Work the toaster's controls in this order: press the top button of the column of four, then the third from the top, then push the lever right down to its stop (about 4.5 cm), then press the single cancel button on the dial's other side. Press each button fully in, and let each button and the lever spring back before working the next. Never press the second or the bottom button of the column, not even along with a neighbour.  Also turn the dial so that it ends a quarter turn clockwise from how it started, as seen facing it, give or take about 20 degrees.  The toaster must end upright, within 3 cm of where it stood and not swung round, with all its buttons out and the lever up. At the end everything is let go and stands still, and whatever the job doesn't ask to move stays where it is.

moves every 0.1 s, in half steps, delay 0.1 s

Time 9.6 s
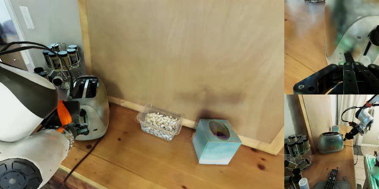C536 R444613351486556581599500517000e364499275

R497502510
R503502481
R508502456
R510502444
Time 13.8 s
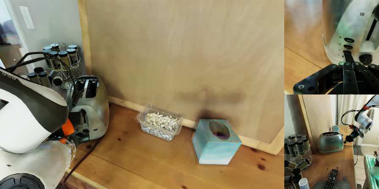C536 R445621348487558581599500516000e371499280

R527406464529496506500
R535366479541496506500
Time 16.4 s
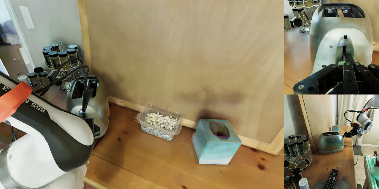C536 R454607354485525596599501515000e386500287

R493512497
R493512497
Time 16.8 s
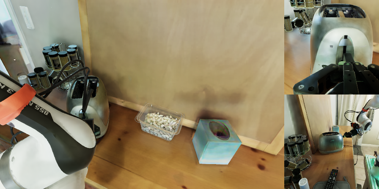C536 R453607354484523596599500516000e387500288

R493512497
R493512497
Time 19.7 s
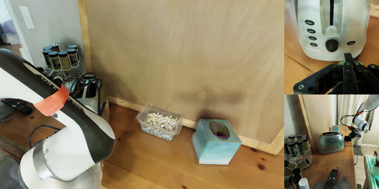C536 R460626349482547587598502519000e397503297

R513484518499506496500
R512484510499506496500
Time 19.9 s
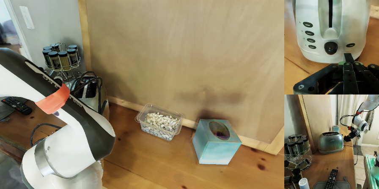C536 R461626350482547587598502519000e397503297

R511484506499506496500
R511482504502506498500
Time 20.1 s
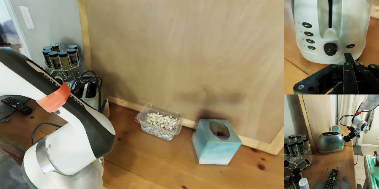C536 R461627351482547586598502519000e397503298

R511480504502506498500
R511480504502506498500
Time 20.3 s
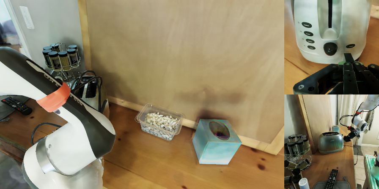C536 R461627351483547586598502519000e397503298

R510482503
R506482501
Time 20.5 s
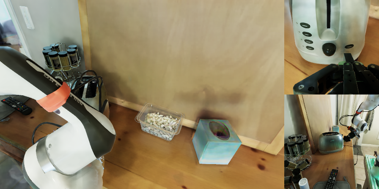C536 R461627351484547586598501518000e397503298

R504482499
R500486498
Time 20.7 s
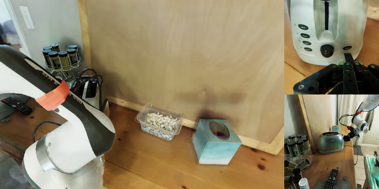C536 R462626351484547587598500518000e396503297

R498492498
R494498499
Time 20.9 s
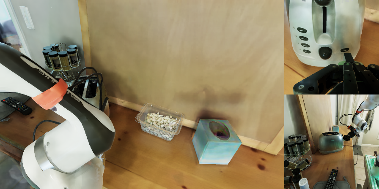C536 R463624351486547587599500517000e395502296

R492504499
R492506499
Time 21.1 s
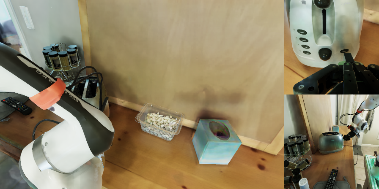C536 R463624351486547587599500516000e395502296

R496504499
hold
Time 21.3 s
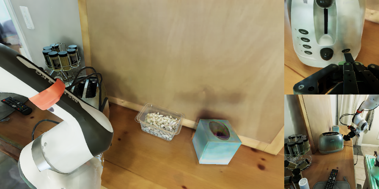C536 R462624351486547587599500516000e395502296

hold
hold
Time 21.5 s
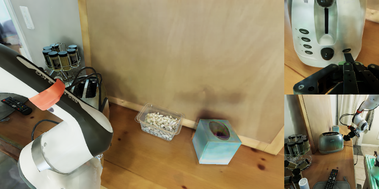C536 R462624351486547587599501516000e395502296

R499502508
R498504516
R498504525
R498502529
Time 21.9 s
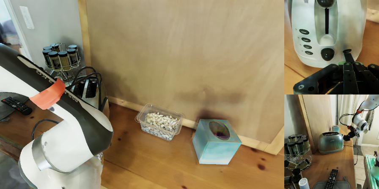C536 R462624352485547587599501517000e395502296

R499502522
R501500518
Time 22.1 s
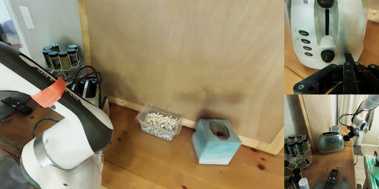C536 R461625353485547587599500517000e395502296

R499498518
R499498518
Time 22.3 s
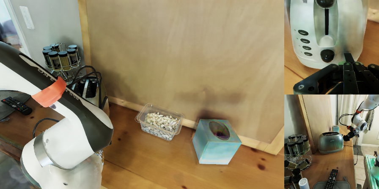C536 R462625353485548587599500517000e395502296

R504498489
R509498462
R511498450
R504498445506498487500
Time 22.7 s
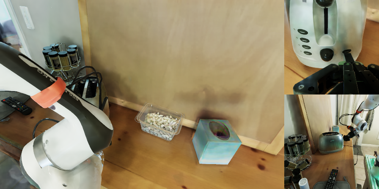C536 R462625352486548587599500516000e395502296

R495496450512494474500
R484492458517490461500
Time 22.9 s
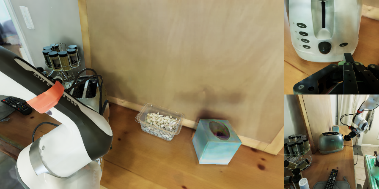C536 R464625348489548587599498514000e395502295

R476488463520490457500
R474484472522492454500
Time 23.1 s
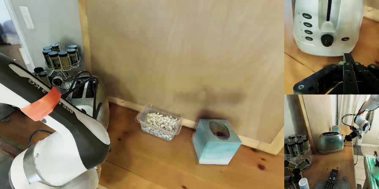C536 R463626345491547588598489516000e394502294

R473480480525494452500
R472478486525496452500
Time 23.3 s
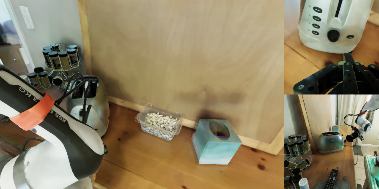C536 R461626343494545589596478518000e393501292

R474478490524496454500
R480480491521498463500
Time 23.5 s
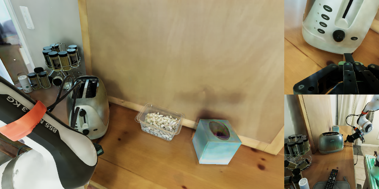C536 R459626342497542591593467518000e392501291

R486480498520498461500
R488480502522498458500
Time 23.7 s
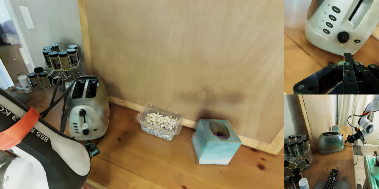C536 R458625342500539592589458518000e391501290

R487482506524496454500
R487484506523496452500
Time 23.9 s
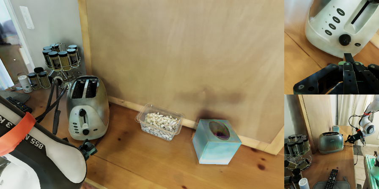C536 R456624343502535594585449517000e391501289

R492490501517498463500
R499496496513500476500
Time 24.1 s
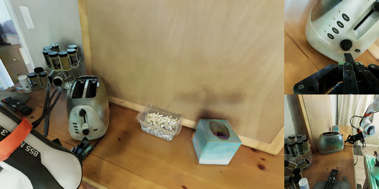C536 R455623344504530595579440515000e391501289

R505498493508502487500
R507498493507502491500
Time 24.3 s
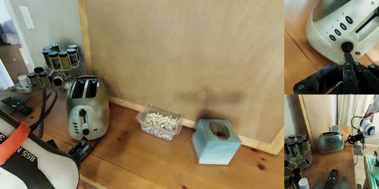C536 R454623344505528596576436515000e391501289

R507498491505502493500
R507498491505500493500
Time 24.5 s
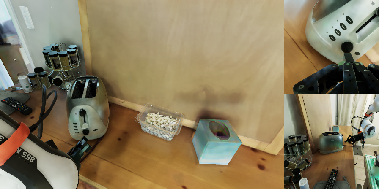C536 R454623344506528596575435514000e391501289

R505500491505500495500
R505502493
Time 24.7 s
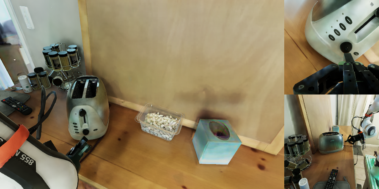C536 R454622344506526596574434513000e392501289

R506502497
R506502499
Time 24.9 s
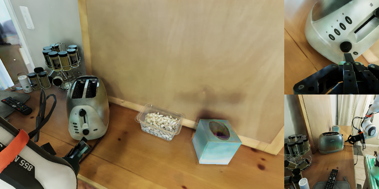C536 R454623343507525597573433512000e393501290

R506500501
R506498501
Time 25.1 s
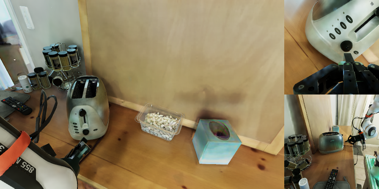C536 R455623343507525597573433512000e393502290

R503498504
hold
